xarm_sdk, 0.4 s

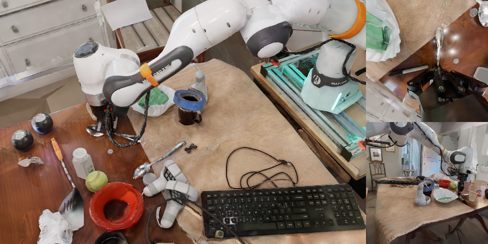R 750 -176 19, -3 3 -100, 64 77 0, 9. Camera 875 627 966, -29 -59 -75, -90 44 0
arm.set_servo_cartesian([749.8, -176.2, 18.6, 179.7, -2.7, 140.2])
arm.set_gripper_position(88)

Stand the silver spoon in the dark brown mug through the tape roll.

arm.set_servo_cartesian([711.7, -165.6, 107.9, 180.1, -3.0, 140.2])
arm.set_gripper_position(0)
